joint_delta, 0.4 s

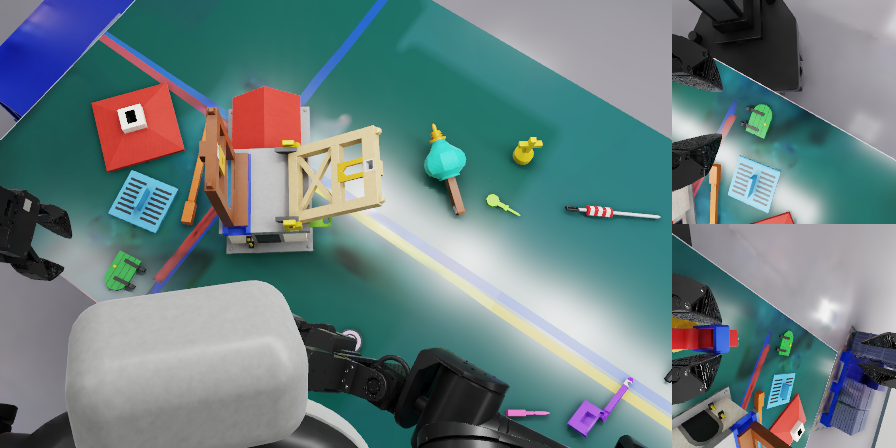R joints 13 -61 44 -151 -5 31 11, 200 16 129, 31 78 -54, 95 -24 20, 29. L joints 7 119 -4 -142 -134 -35 41, 291 301 196, 0 -13 -99, 100 -6 0, 43. Camera 78 -111 1114, 29 2 -96, 6 -100 0

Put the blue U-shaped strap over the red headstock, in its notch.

R496507508526508477504471 L500500500500500500500501
